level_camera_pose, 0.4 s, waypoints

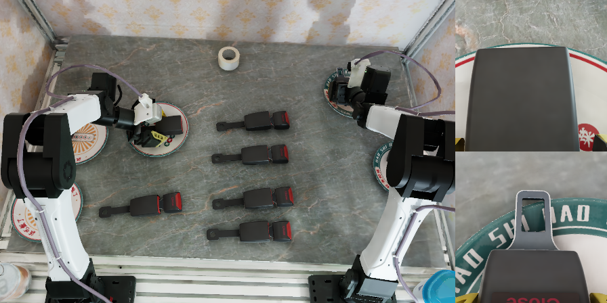R 373 811 569, -1 62 79, 100 1 1, 52. L -165 811 425, 81 57 10, 11 1 -99, 64. Camera 839, 2 92 40, 100 -2 0
R593703392499562579600501501052 L459703356581557510511501401064

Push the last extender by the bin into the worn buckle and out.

R593702392498563578600501502011 L459702356581557510511501401006
